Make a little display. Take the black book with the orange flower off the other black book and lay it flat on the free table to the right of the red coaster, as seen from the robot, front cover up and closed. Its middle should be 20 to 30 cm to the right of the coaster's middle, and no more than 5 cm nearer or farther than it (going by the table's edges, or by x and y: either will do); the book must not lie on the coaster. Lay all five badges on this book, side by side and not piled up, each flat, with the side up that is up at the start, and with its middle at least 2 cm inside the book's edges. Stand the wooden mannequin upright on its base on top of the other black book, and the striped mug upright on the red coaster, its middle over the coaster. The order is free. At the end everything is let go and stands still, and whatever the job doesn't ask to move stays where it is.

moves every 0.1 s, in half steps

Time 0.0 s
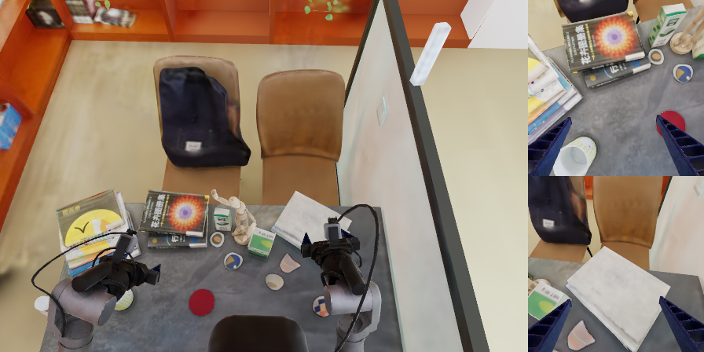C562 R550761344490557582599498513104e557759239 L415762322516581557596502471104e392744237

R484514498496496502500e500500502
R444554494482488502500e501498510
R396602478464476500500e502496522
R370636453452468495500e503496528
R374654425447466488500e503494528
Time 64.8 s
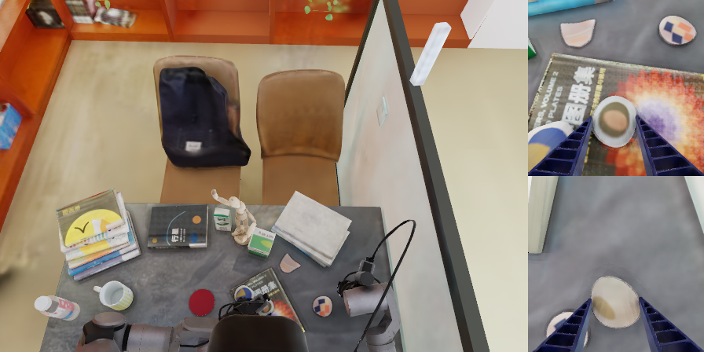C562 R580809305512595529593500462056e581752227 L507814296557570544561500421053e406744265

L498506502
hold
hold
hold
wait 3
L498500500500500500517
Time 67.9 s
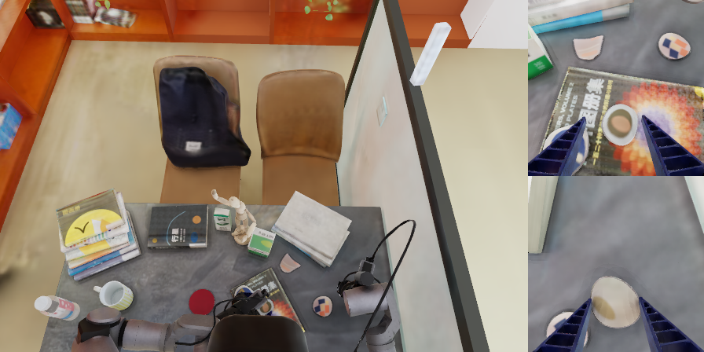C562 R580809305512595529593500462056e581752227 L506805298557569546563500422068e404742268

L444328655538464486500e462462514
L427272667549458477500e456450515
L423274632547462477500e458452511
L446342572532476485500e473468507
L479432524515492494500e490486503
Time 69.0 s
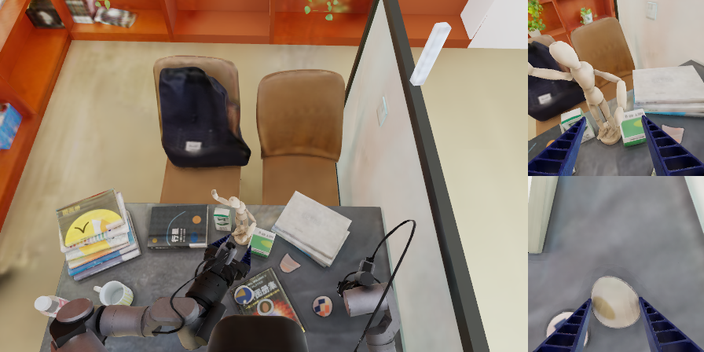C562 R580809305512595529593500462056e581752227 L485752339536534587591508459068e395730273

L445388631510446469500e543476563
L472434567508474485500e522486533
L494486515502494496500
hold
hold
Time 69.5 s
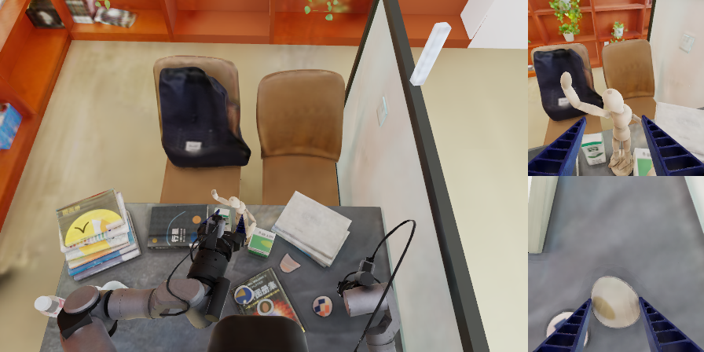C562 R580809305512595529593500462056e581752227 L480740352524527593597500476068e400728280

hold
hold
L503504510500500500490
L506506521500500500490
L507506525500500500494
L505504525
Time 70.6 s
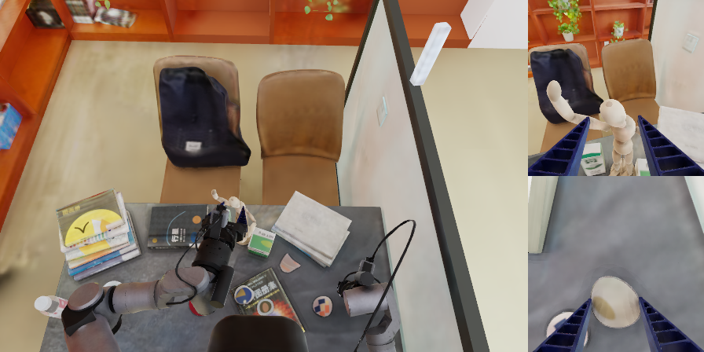C562 R580809305512595529593500462056e581752227 L482743360523528593597500476059e402727281

L505502513
L503500512
L503500510
L503500510
L503500508
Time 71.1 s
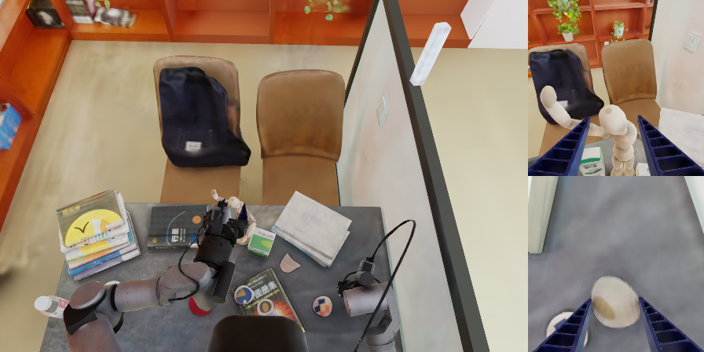C562 R580809305512595529593500462056e581752227 L483744362523528593597500476059e403727282

L503500508
L503500508
L503500506
L503500506
L503500506
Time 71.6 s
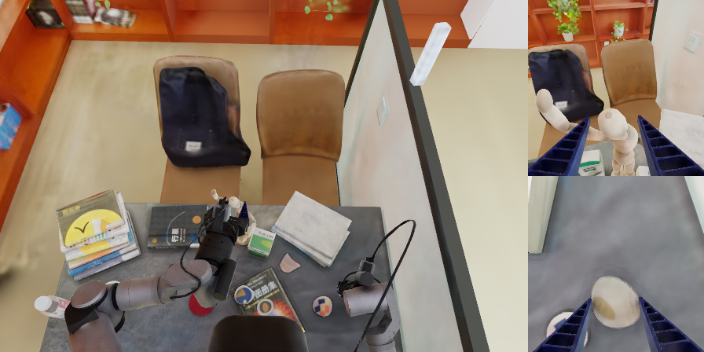C562 R580809305512595529593500462056e581752227 L483744364523528593597500476059e404727282

L501500508
L503500508
L503500508
L503500506
L503500506
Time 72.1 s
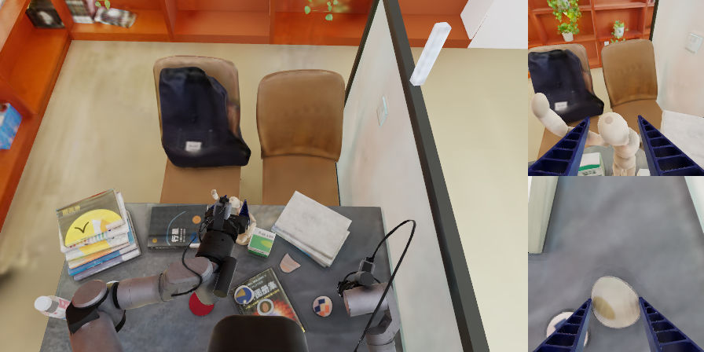C562 R580809305512595529593500462056e581752227 L483745366523528593597500476059e405727283

L503498506
hold
hold
hold
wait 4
L500500500500500500460
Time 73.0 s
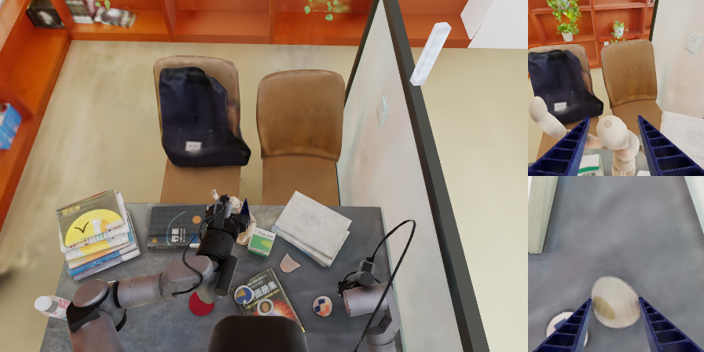C562 R580809305512595529593500462056e581752227 L484745366523528593597500476052e405727283

L500500500500500500460
L500500500500500500460
L500500500500500500471
L500500500500500500471
L500500500500500500471
L500488500
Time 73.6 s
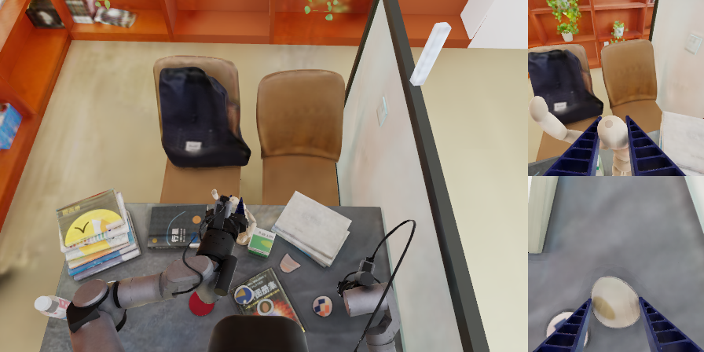C562 R580809305512595529593500462056e581752227 L484745366523528593597500476031e405727283

L500476500
L500466500
L500464500
L500464500
L500476500
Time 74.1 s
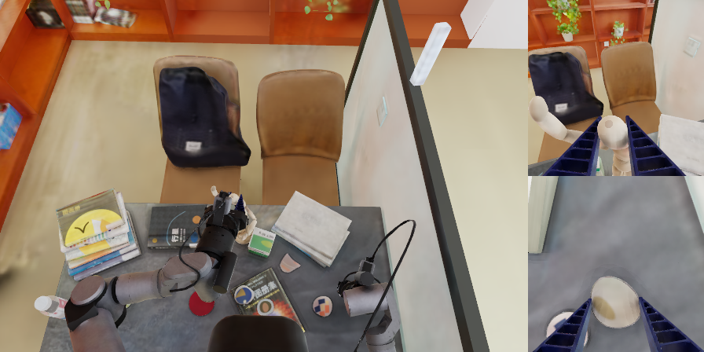C562 R580809305512595529593500462056e581752227 L484738366523528593597499476031e405724285

L498488500
L498496500
L498496500
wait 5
L495494491498498500490e500502498
L481484470494496499490e495510491
L468474444490494497490e490518483
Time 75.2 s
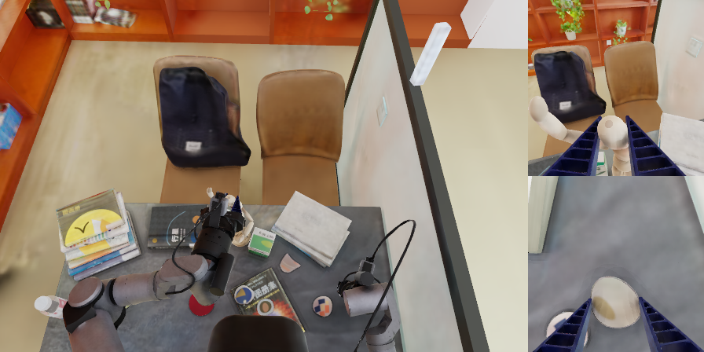C562 R580809305512595529593500462056e581752227 L481736364522530593597500477031e404724285

L460470429488492497490e488520479
L459474431490494499490e490520479
L475482453494498499490e492514485
L492494479e497506494
L501500494
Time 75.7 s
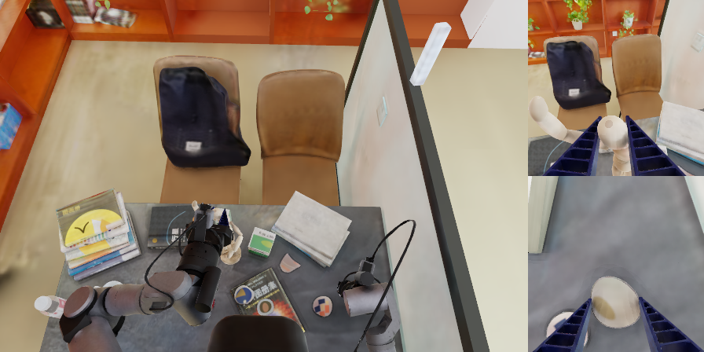C562 R580809305512595529593500462056e581752227 L473731351517536592598498482031e402727281

L502502498
hold
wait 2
L434490531500482504490e484486498
L305464573500444514490e456458493
L266450572502434516490e451450492
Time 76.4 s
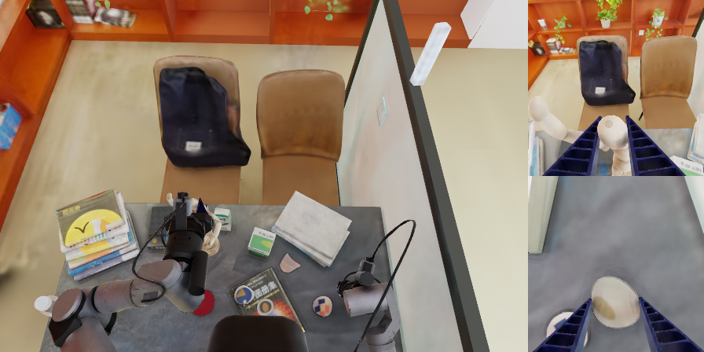C562 R580809305512595529593500462056e581752227 L449727359493536593600504506031e398724280

L380466533503466508490e474472495
L475494505500492502490
hold
hold
hold
L478514518502490498490e494498495
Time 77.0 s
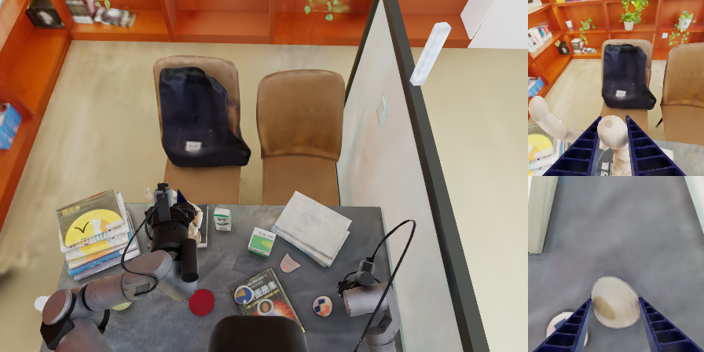C562 R580809305512595529593500462056e581752227 L440724361484536592599506515031e395721280

L426538548509472493490e483494488
L380554565515460496490e474488481
L392550546512468501490e480490484
L450526518504486502490e491496493
L488506503
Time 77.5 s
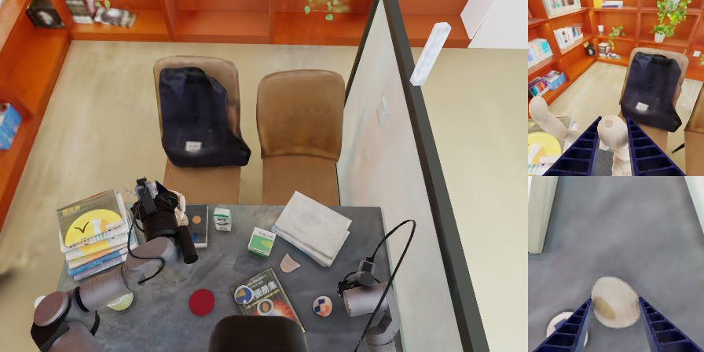C562 R580809305512595529593500462056e581752227 L421733372464528589593500537031e391719277

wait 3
L498502500
L500506500
L500510500
L500510500
L500510500
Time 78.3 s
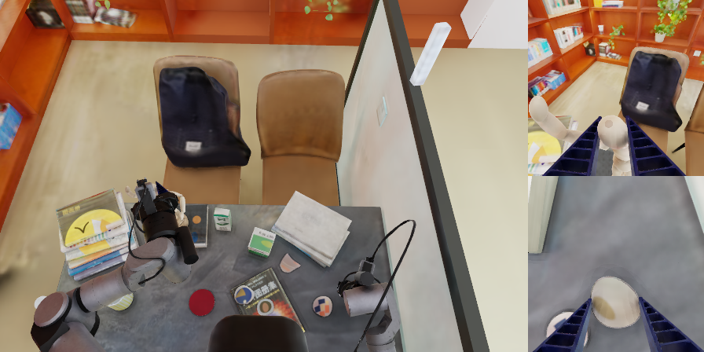C562 R580809305512595529593500462056e581752227 L420734372464528589593500538031e391719276

L500510500
L500510500
L500510500
L500508500
L500510500
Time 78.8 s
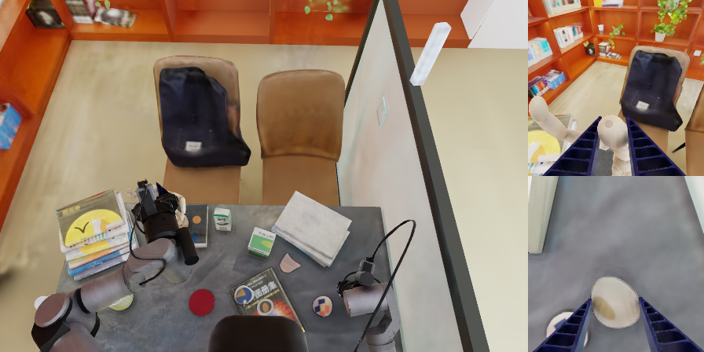C562 R580809305512595529593500462056e581752227 L420736372464528589593500538031e391720276

L500510500
L500510500
L500510500
L500508500
L500506500
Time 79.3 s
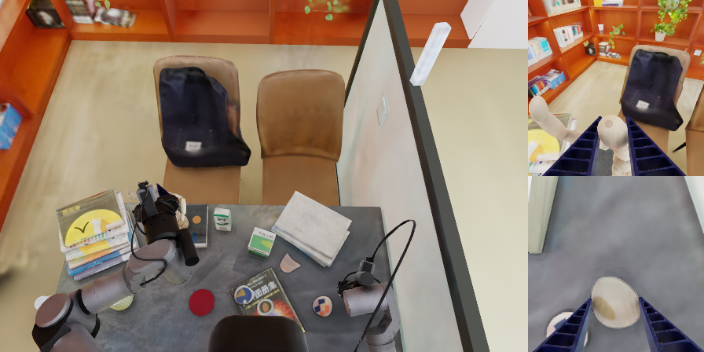C562 R580809305512595529593500462056e581752227 L420738372464528589593500538031e391721276

hold
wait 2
L502502500500500500540
L500500500500500500540
L500502500500500500540
L500502500500500500520
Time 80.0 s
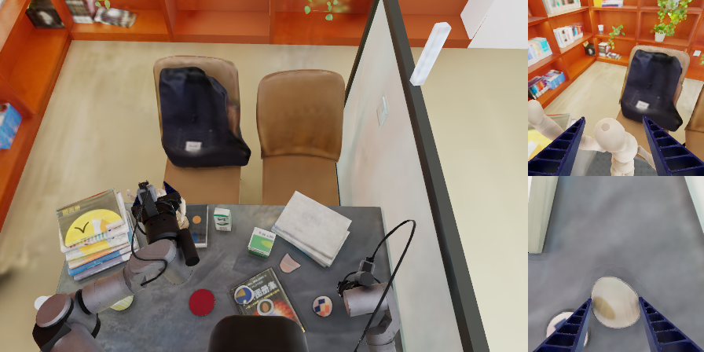C562 R580809305512595529593500462056e581752227 L420738372464528589593499538073e391721276

L500502500500500502506
hold
hold
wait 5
L511502493500502500500e502510496
L541508476500508504500e515536490
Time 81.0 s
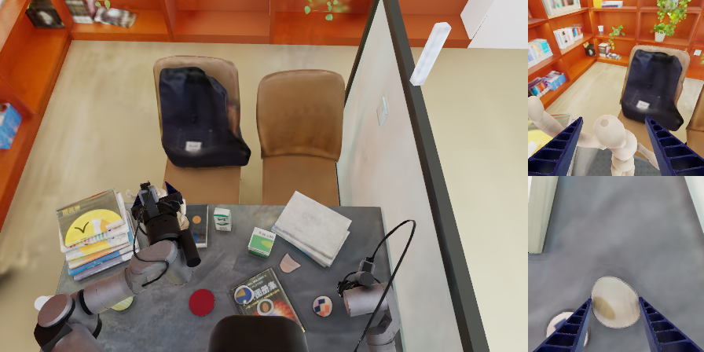C562 R580809305512595529593500462056e581752227 L422738371465527590593502536076e393724275

L570510452500514504500e531568475
L577508428500514502500e545592459
L558498412502506498500e557598444
L529490407501498494500e562594434
L498488411499490492500e560578432
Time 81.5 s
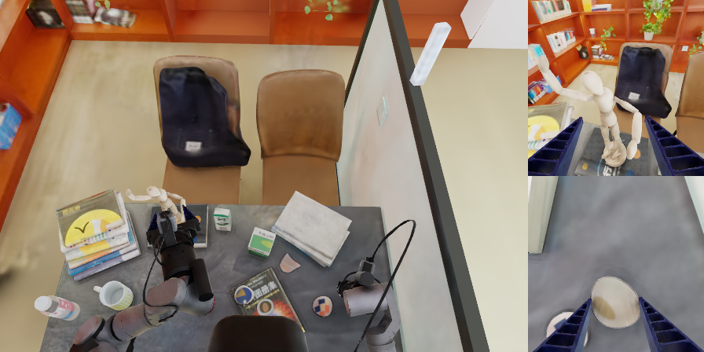C562 R580809305512595529593500462056e581752227 L435737351468526591595503532076e405745264

L478490427499486490500e551558441
L479496453499490492500e531534459
L488498481e510512481
L497500494
hold
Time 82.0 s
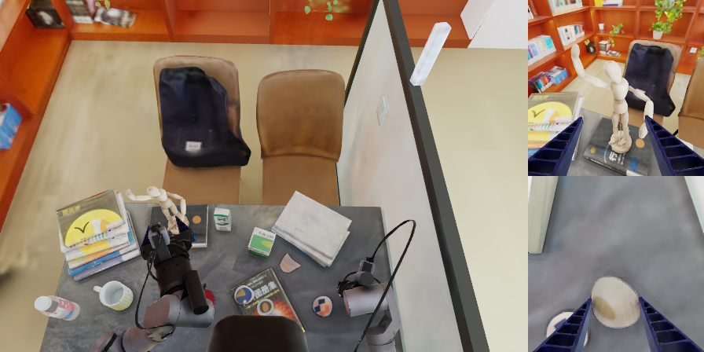C562 R580809305512595529593500462056e581752227 L432736343464528589593500537076e412752256

hold
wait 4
L496508500498500500500e501502494
L484532496492498495500e501510472
L465564490487494490500e502518444
L442594477481488488500e503522416
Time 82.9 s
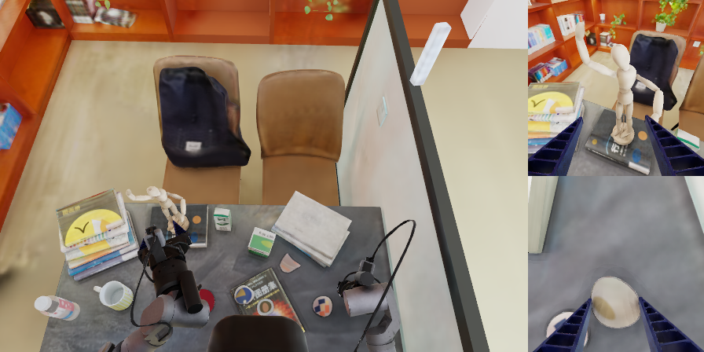C562 R580809305512595529593500462056e581752227 L428745341464535586592498540076e412754248

L424618461477484487500e506520396
L408630443476482485500e509512380
L394634422474478485500e515502371
L382628402475472487500e521492371
L382616388479472490500e522480378
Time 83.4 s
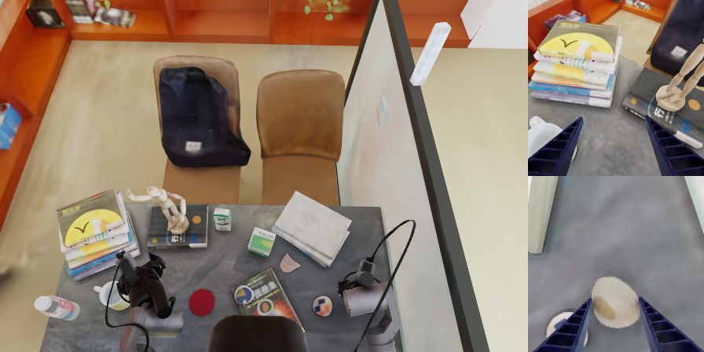C562 R580809305512595529593500462056e581752227 L406774326456555571584495554076e415756220

L388598383481474494500e523472388
L400576386484476496500e522470410
L424552407488480499500e520472432
L452530440492488499500e512482461
L482512478e504492486
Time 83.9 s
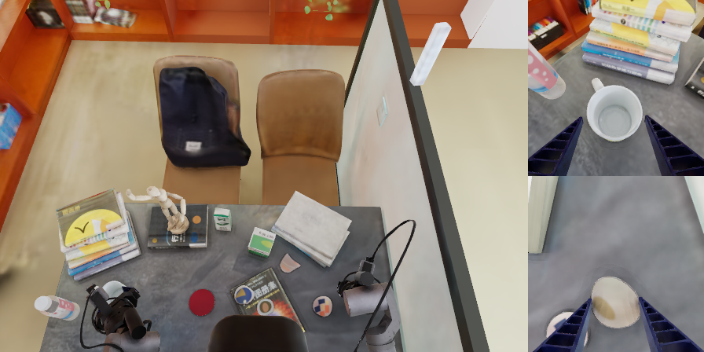C562 R580809305512595529593500462056e581752227 L385792302447564556572500569076e420750199

L492504495
hold
hold
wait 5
L500502502500500500528
L500506504500500500528
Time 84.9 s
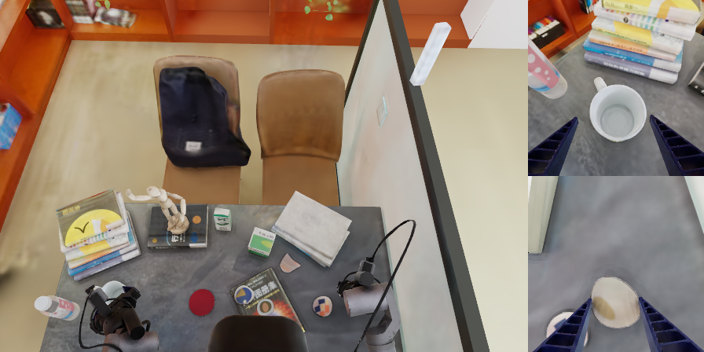C562 R580809305512595529593500462056e581752227 L384792301447565555572500569094e420749199

L499508508500500500516e469494509
L497508508e461492510
L497514512
L496522514
L497514510
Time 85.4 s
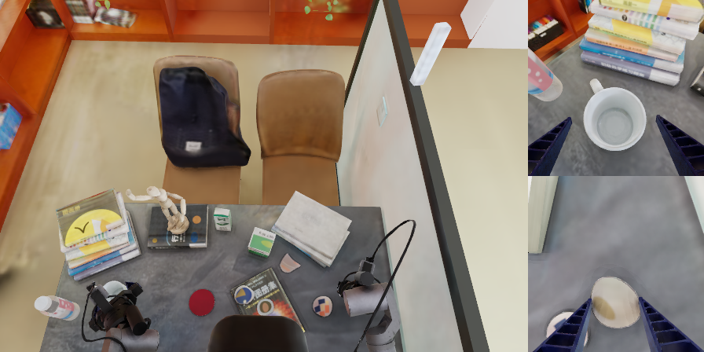C562 R580809305512595529593500462056e581752227 L383795304447564555572500569103e415749201

L495514506e481496508
L495518508e477494507
L495520508
L495518508
L495514506
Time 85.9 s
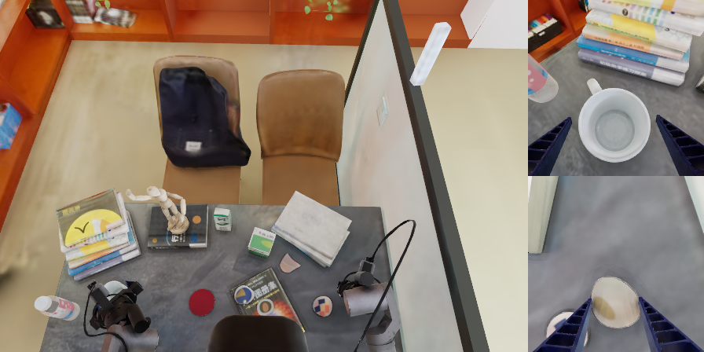C562 R580809305512595529593500462056e581752227 L381800305447565555572500569103e412749203

L495512506
L497512506
L498512504
L498510504
L498510504e489498507
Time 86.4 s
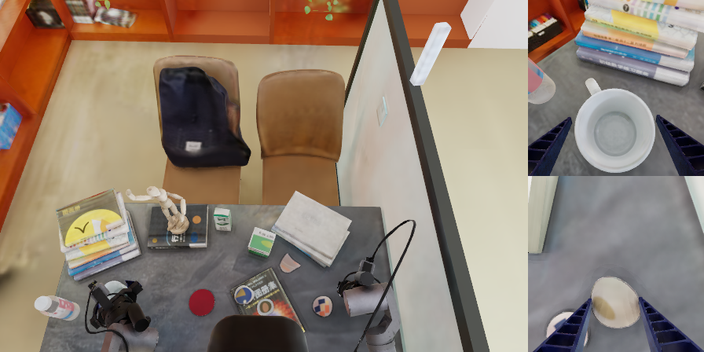C562 R580809305512595529593500462056e581752227 L380803306447565555572500569103e412749204

L500508504e489498505
L500508504
L500506504
L498506502
L498506504
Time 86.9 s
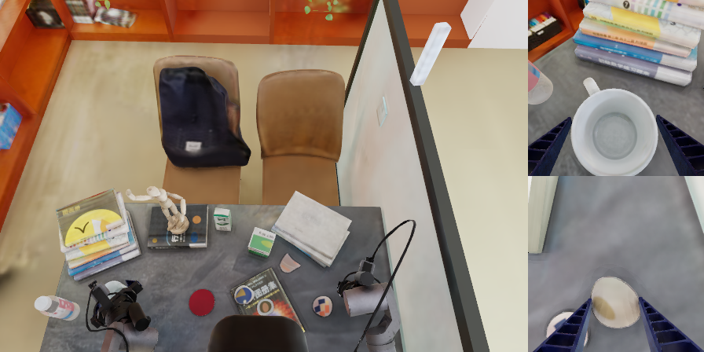C562 R580809305512595529593500462056e581752227 L380804307447565555572500569103e411749205

L498506504
L500506504
L498506502
L500506502
L500506504
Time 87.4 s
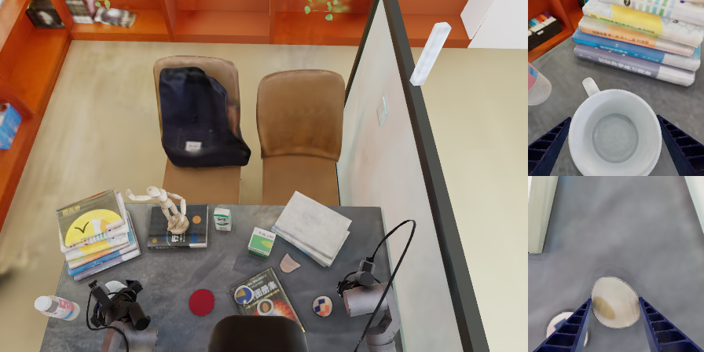C562 R580809305512595529593500462056e581752227 L379806308447565555572500569103e411749205

L500506504
L500506502
L500504502
hold
hold
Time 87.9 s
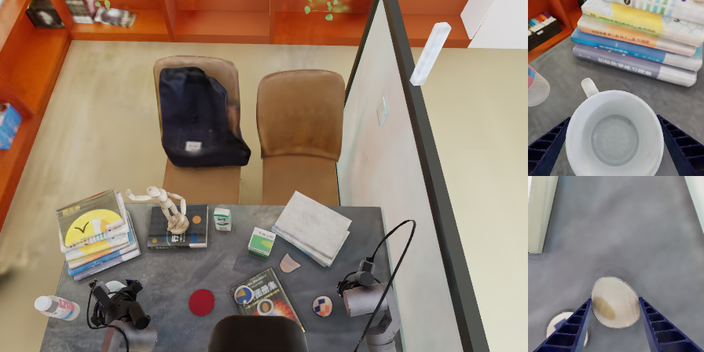C562 R580809305512595529593500462056e581752227 L379807308447565555572500569103e411750206

hold
hold
L502500500500500500467
L502500500500500500467
L502500500500500500479
L500500500500500500493
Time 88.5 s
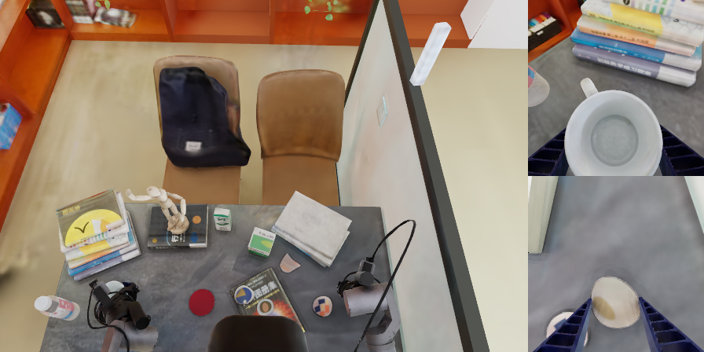C562 R580809305512595529593500462056e581752227 L379807308447564555572500569077e411750206

L500500500500500500493
L500500500500500500493
L500488500
L500476500
L498466502
L496464504
L498464502
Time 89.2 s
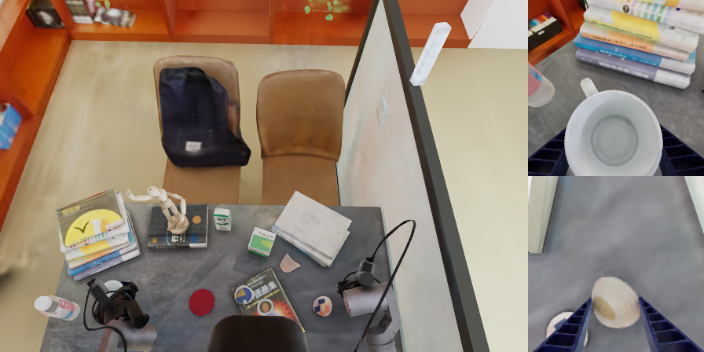C562 R580809305512595529593500462056e581752227 L379802308447565555572500569077e409749206

L498464504
L496464504
L496470504
L496480504
L498490502
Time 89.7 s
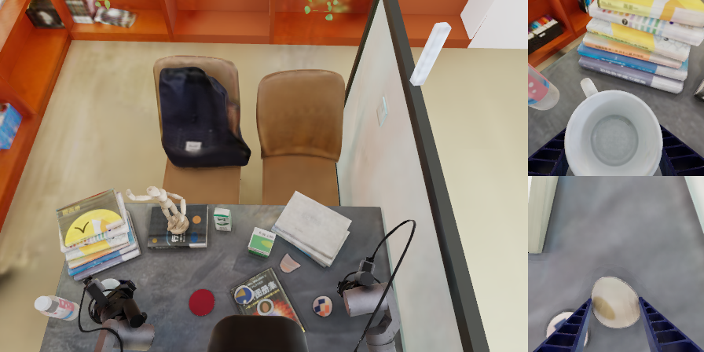C562 R580809305512595529593500462056e581752227 L379796308447565555572500569077e408748206

L498494502
L498494502
L496494502
L498494502
L498496502
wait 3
L517500512500510502490e496498502
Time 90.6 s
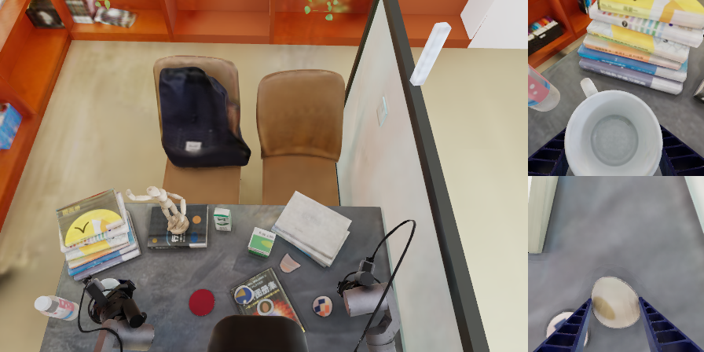C562 R580809305512595529593500462056e581752227 L380796309448564556573500568077e407748206

L570504540500538504490e481490504
L646512563498572504490e463482506
L708522552496596502490e451472509
L742528515496606500490e447466510
L745530467496604498490e447462510
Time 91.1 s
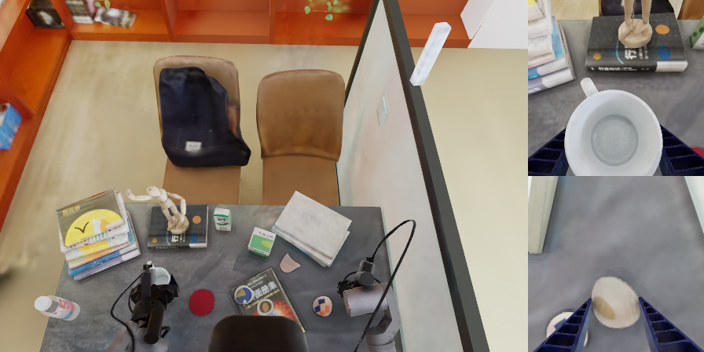C562 R580809305512595529593500462056e581752227 L425800318498564576600504499077e397742208

L715524430499592494490e452462511
L664516418499570492490e461466508
L596510436497542494490e477480505
L539504472496516496490e492492501
L509500495
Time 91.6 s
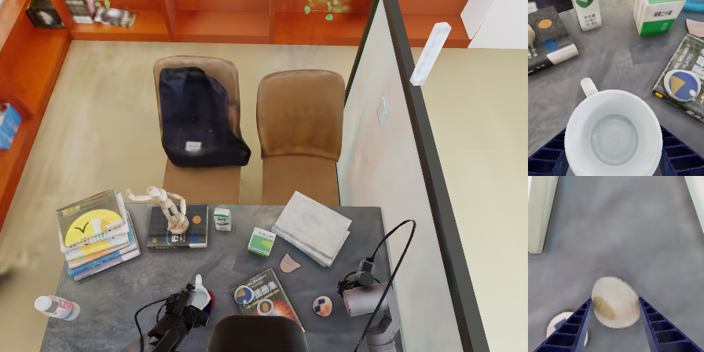C562 R580809305512595529593500462056e581752227 L454802305533564569590500456077e390736210

L504500498
L504500498
L504500498
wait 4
L500504500
L500506500
L498508500
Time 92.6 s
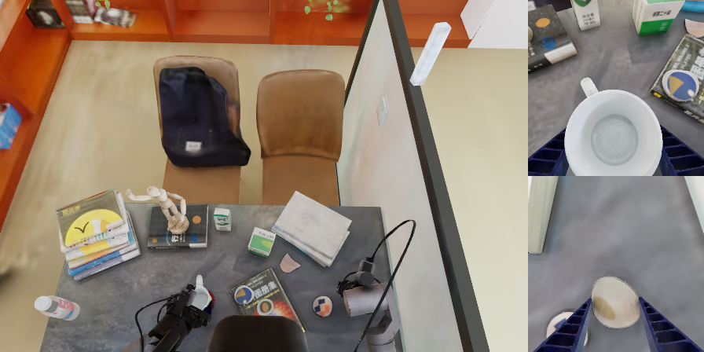C562 R580809305512595529593500462056e581752227 L454803304534564569590499456077e390736210

L498510500
L498510500
L498510500
L498508500
L498508500
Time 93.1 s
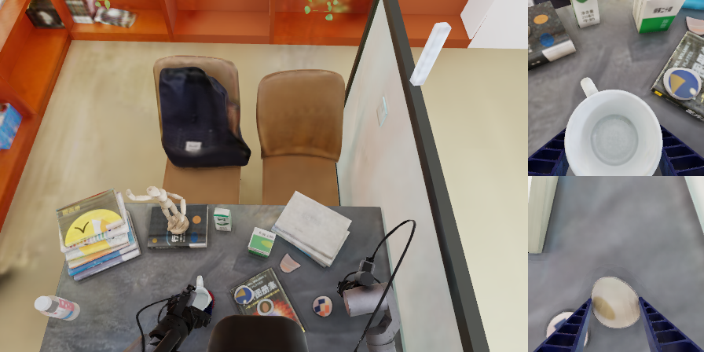C562 R580809305512595529593500462056e581752227 L454805304534564568590499456077e391737209

L498510500
L498510502
L498508502
L498504500
L498504500
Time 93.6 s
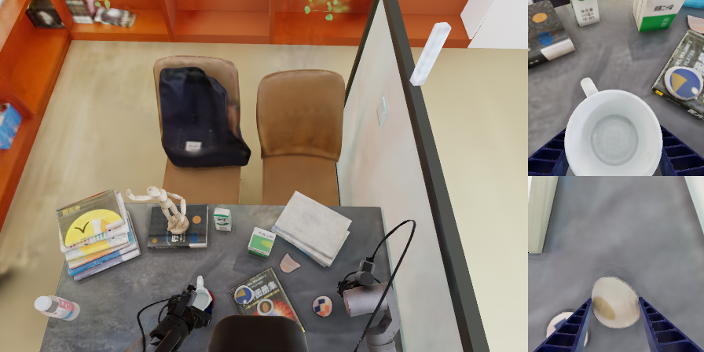C562 R580809305512595529593500462056e581752227 L454806305534564569590499456077e391737209

L498504500
L498504500
L498504500
L498504500
L498504500
L498504500
L498504498
L496504498
L496504498
L496504498
L496504498
L498504498500500502527
L498504500500500502527
L498504498500500500519
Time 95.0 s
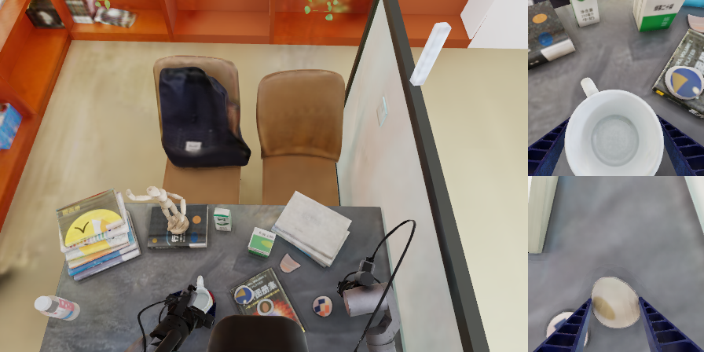C562 R580809305512595529593500462056e581752227 L454806305534564569590500456100e391738209

hold
hold
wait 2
L498488500
L498476500
L502466502
